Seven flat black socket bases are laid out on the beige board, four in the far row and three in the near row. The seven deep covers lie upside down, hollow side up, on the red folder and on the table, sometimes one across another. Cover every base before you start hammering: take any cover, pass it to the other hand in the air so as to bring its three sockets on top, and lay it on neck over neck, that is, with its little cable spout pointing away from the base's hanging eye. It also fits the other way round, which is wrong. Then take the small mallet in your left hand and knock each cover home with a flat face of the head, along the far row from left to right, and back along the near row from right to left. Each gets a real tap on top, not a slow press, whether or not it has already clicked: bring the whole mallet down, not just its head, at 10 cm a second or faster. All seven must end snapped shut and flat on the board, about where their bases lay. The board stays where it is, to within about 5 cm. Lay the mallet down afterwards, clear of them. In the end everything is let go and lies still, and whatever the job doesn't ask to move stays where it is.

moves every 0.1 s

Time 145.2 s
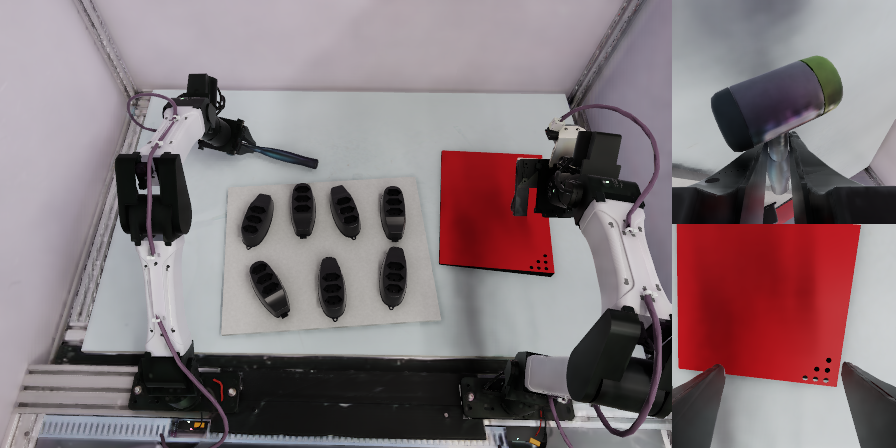C561 R596698371500579561600502498088 L447731432520589541525454585016

L499519500
L499516499
L500512500
L500508501
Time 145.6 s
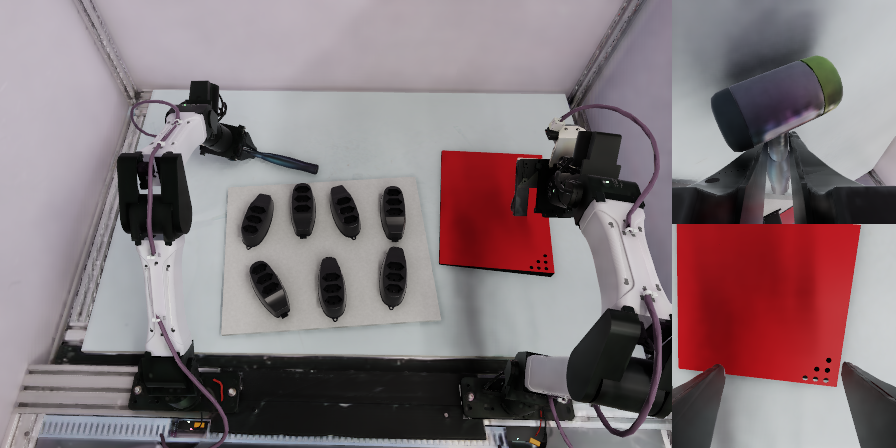C561 R596698371500579561600502498088 L447735431520589541525455586016

L500506501
L500504501
L500504500
L500505500
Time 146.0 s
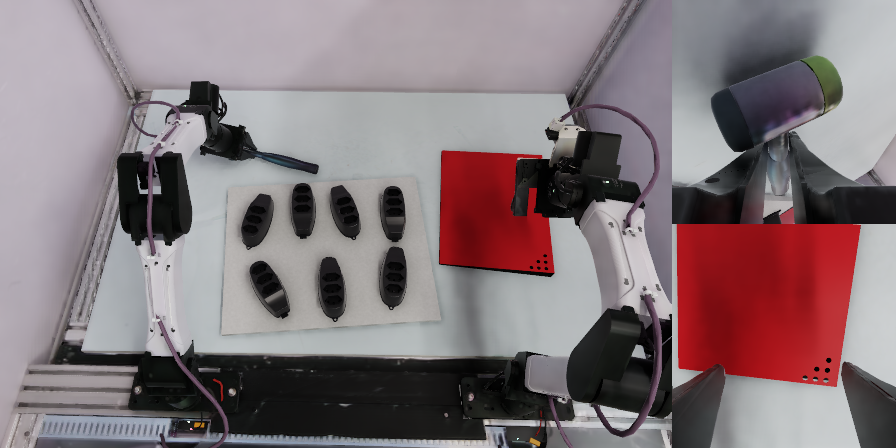C561 R596698371500579561600502498088 L447735431520589542525454585016

L500505500
L499504500
L499503499
L499502498
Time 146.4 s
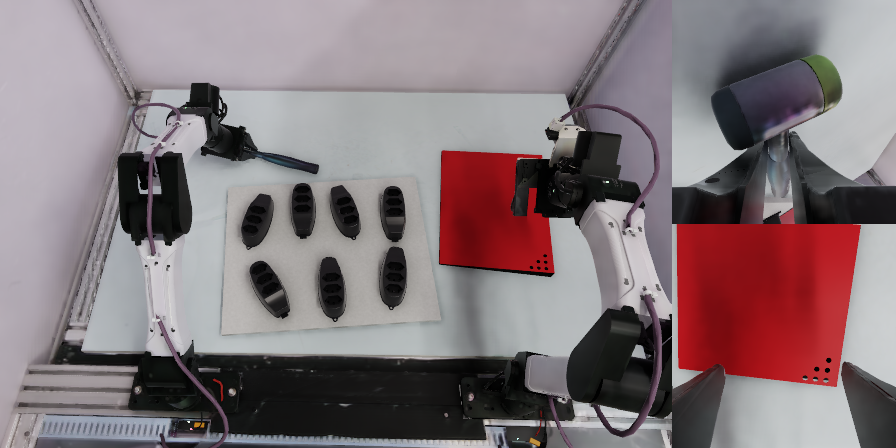C561 R596698371500579561600502498088 L448736432521588543525453584016

L499502498
L499501498
L499501498
L499501498
L499501498
L499501498
L499501498
L499501498
L499501498
L499501498499500500518
L499501498499500500518
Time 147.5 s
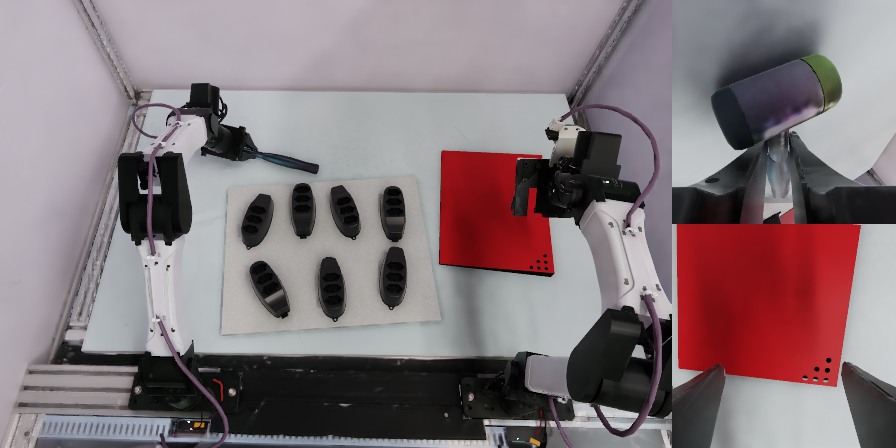C561 R596698371500579561600502498088 L448736431521588543525453585023

L499501498499500500517
hold
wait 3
L499487500
L499475500501500500500
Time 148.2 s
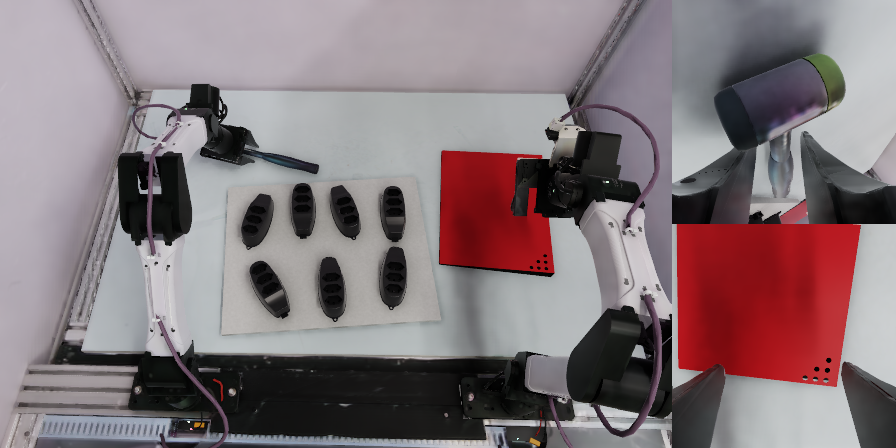C561 R596698371500579561600502498088 L448736431521588542525454585032

L499467498
L500459499502500500500
L500446495502500500500
L500436491502500501500
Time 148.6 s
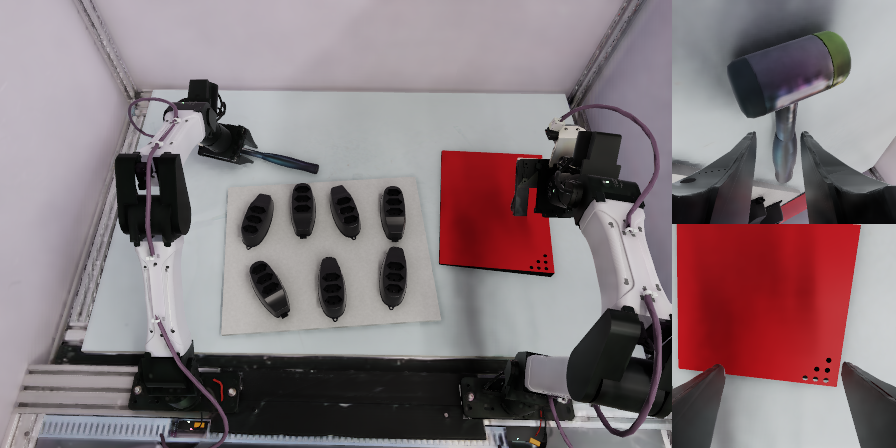C561 R596698371500579561600502498088 L448732428521590538525458587032

L500430486
L500428483
L500440489504500501500
L499453495505500500500
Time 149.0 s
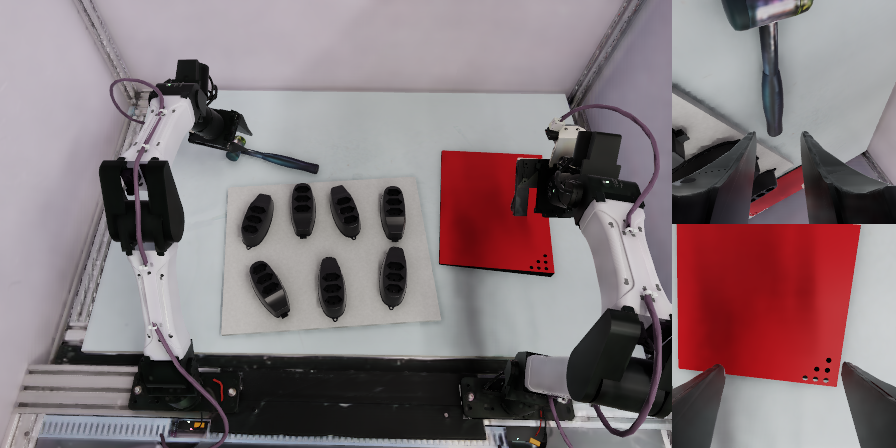C561 R596698371500579561600502498088 L447715424521590539525456586032

L500470500504500500500
L500483501503500501500
L500485503503500501500
L500484505504500501500
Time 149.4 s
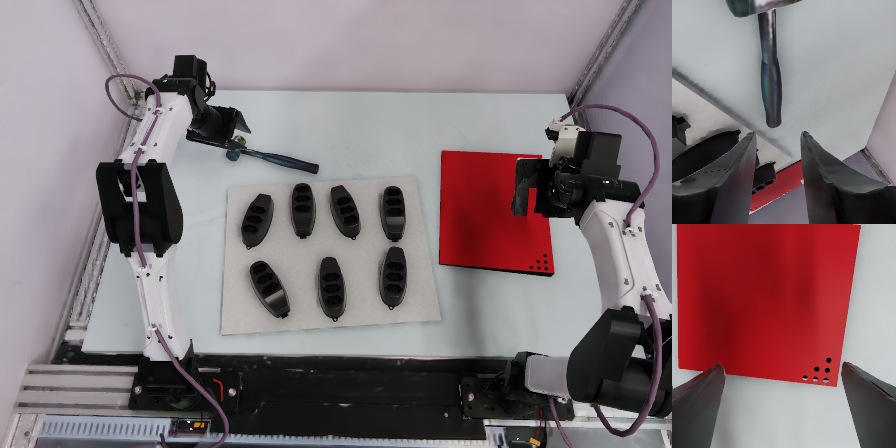C561 R596698371500579561600502498088 L447713422521590538525457587032

L500484506505500501500
L500484506505500501500
L500486506504500500500
L500488505504500500500
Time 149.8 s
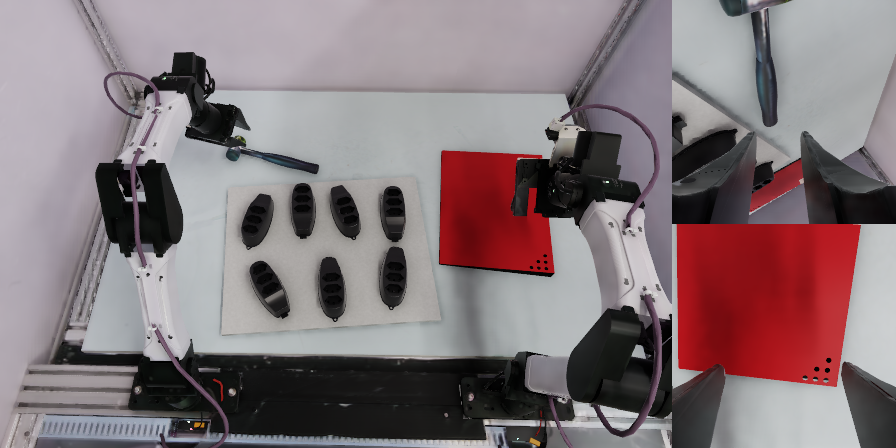C561 R596698371500579561600502498088 L447710424521589540525455586032

L500491503
L500496500
hold
hold
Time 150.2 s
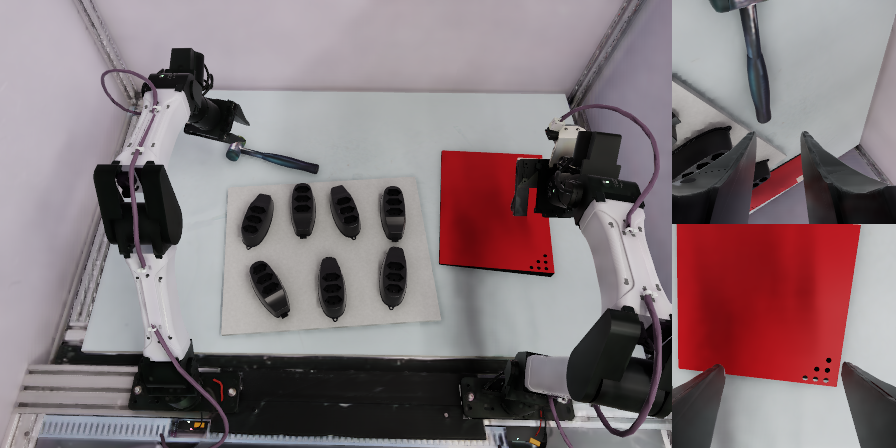C561 R596698371500579561600502498088 L447708424521588542525453585032

L500503500
L500503500
L500503500
L500503500
L500503500
L500503499
L500503499
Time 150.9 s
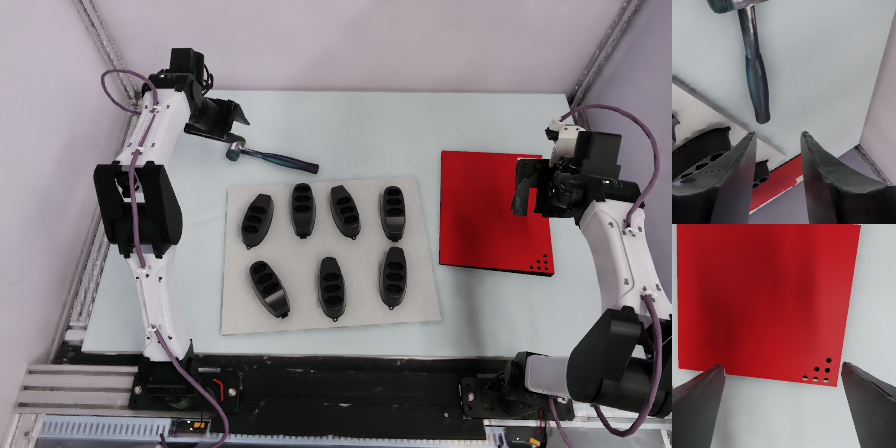C561 R596698371500579561600502498088 L447708424521588542525453585032

L500503499
hold
hold
hold
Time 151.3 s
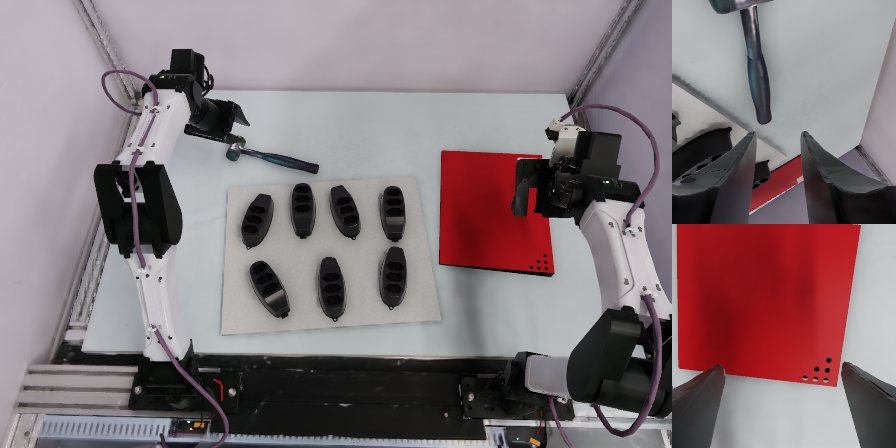C561 R596698371500579561600502498088 L447709424521588542525453585032

hold
hold
hold
hold
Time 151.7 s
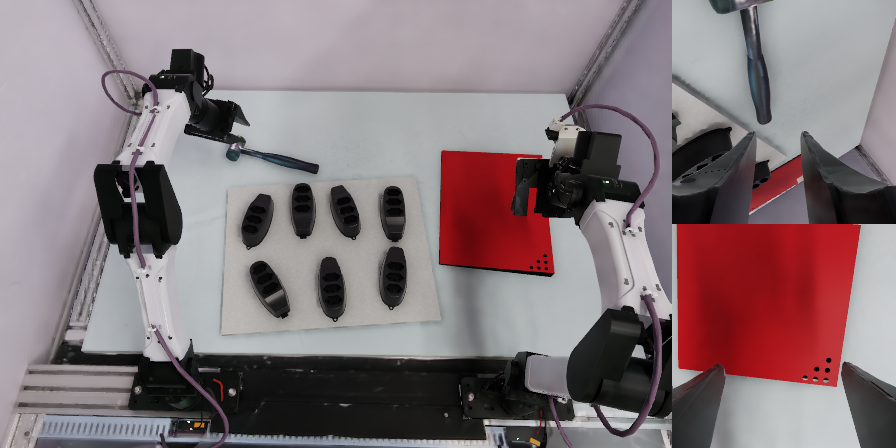C561 R596698371500579561600502498088 L447709424521588542525453585032

hold
hold
hold
hold
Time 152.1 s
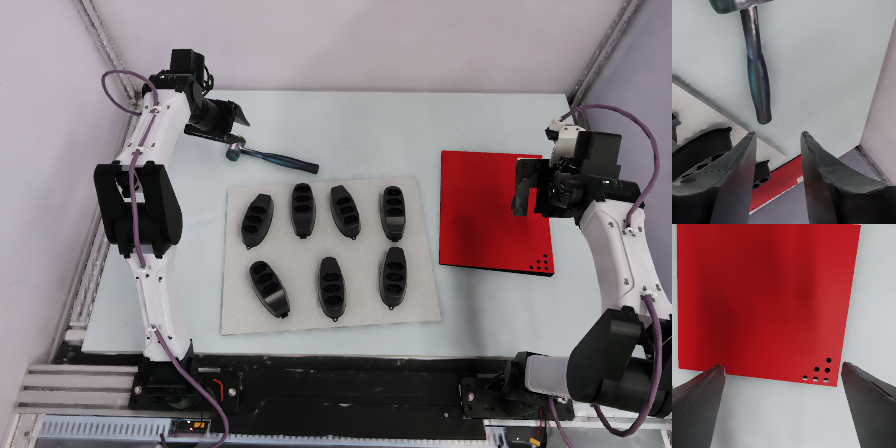C561 R596698371500579561600502498088 L447709424521588542525453585032

done
